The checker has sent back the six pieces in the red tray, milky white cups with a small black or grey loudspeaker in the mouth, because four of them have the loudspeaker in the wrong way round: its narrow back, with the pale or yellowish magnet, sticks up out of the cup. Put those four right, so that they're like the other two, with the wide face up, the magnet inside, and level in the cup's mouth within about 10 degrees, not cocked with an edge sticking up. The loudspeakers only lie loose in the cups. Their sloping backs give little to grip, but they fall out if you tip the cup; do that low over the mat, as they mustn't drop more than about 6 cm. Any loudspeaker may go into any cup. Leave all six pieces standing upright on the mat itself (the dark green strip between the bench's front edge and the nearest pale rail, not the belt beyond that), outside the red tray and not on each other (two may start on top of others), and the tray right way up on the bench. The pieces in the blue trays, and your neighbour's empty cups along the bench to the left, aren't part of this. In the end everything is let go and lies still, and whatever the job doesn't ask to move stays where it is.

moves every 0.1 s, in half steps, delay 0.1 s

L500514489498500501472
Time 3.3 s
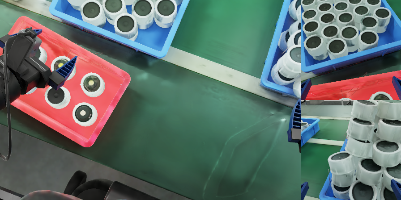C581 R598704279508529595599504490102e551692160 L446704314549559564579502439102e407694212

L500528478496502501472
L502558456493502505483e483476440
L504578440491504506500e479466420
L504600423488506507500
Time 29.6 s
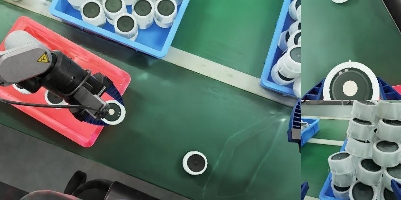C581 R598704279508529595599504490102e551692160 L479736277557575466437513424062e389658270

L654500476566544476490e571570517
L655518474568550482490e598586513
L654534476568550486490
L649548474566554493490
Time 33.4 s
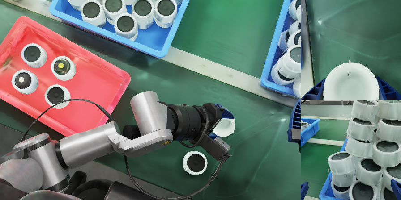C581 R598704279508529595599504490102e551692160 L552750270572570502458546422062e441698244

L500510500456458498490
Re500500500 L498508501470470499490e502500499
L501512497465466499490
Re500500500 L497512499478480500490e498498507
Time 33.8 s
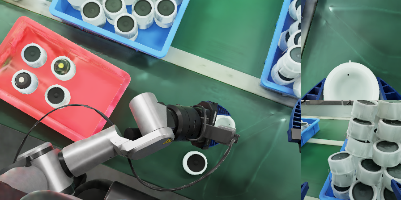C581 R598704279508529595599504490102e551692160 L552752269572570503484521404062e443699240

L501514497468470500490e502500499
L498518501472474500490
L502518499483484500490
L499514498494494500490
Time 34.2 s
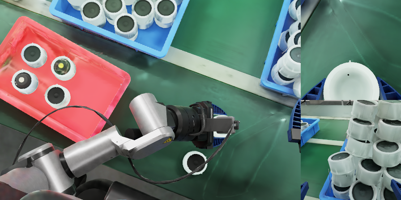C581 R598704279508529595599504490102e551692160 L552755269571570502501502400062e443699240

L501506497e485494532
L499504498500500500514e483494534
L496504500503504501513
L498502501501502502510
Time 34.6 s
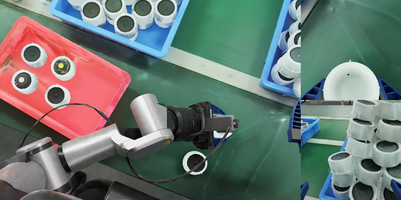C581 R598704279508529595599504490102e551692160 L552756269572570503504500400068e442699242

hold
hold
hold
hold
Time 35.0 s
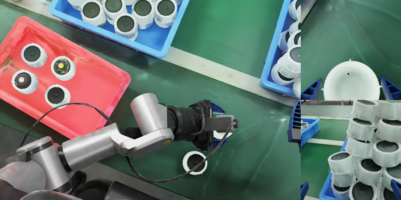C581 R598704279508529595599504490102e551692160 L552756269571570502503500400074e442698243

hold
L489494500
L480484499
L454472497
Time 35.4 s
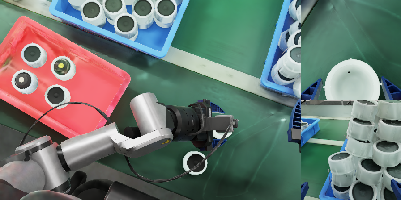C581 R598704279508529595599504490102e551692160 L551755269571570502503501400074e440698244

L432464497e420496521
L416466499498498505493e413490525
L412470496501502513493
L425476495500500515495
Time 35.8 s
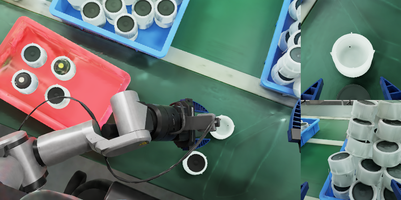C581 R598704279508529595599504490102e551692160 L537749269569572502503500400070e427698246

L433486498500500517500
L455492500501500514500
L472496500500500511500
L489496500
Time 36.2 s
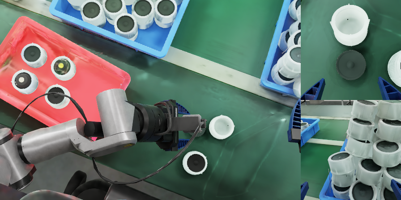C581 R598704279508529595599504490102e551692160 L525747268560580502503500400067e421696247

L499496503
L501496502
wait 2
L511508500
L520518501
